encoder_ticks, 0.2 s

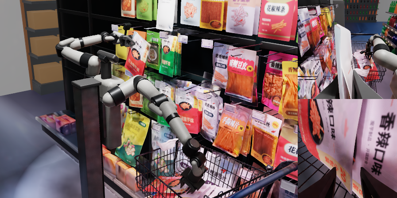R joints -23 90 -82 -33 66 -20 -86, 49 -648 843, -8 46 -88, 28 -84 -46, 34. L joints -96 105 -62 -128 103 10 -73, 302 102 1375, 3 -100 -6, -100 -3 0, 14. Torso joints 599. Base. Camera -882 -1603 1768, 57 75 -34, 80 -60 0
1786,3072,1110,1677,2796,1815,1072,34,959,3245,1341,595,3221,2166,1215,14,599,0,0,2048

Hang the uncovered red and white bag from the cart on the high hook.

1786,3074,1107,1672,2800,1816,1071,20,959,3245,1341,595,3221,2166,1215,0,599,0,0,2048
